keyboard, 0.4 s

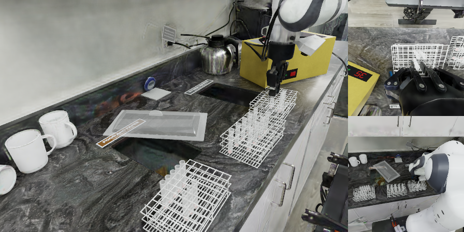R 316 344 739, 0 100 0, -63 0 -78, 27. Camera 414, -3 49 87, 100 7 0

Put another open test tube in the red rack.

> a1 r1 x1
